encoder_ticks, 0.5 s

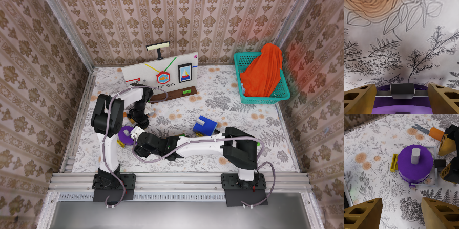R joints 75 107 70 -4 13 15, 150 182 121, 38 67 -64, 84 -53 -5, 43. L joints -23 119 82 -71 -7 20, 292 220 27, -26 22 -94, -65 -76 0, 57. Camera -165 4 949, 49 2 -87, 0 -100 -3
2906,3266,2843,2006,2193,2216,43,1790,3407,2986,1236,1967,2276,57

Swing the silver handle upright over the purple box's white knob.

2907,3267,2848,1998,2195,2219,44,1784,3407,2982,1241,1965,2280,55
